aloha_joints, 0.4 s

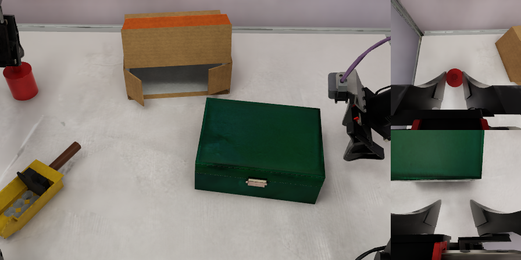R joints -15 98 63 -53 -40 -101, 317 -302 62, 19 62 -76, 98 -12 15, 78. L joints 12 106 63 18 15 7, 510 396 120, 92 -2 -40, -3 -100 0, 39. Camera -246 -5 699, 67 0 -74, 1 -100 1
[0.214, 1.853, 1.102, 0.321, 0.253, 0.119, 0.48, -0.267, 1.718, 1.099, -0.922, -0.702, -1.755, 0.95]

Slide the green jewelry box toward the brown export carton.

[0.214, 1.853, 1.102, 0.321, 0.253, 0.119, 0.49, -0.268, 1.747, 1.033, -1.000, -0.819, -1.766, 0.97]
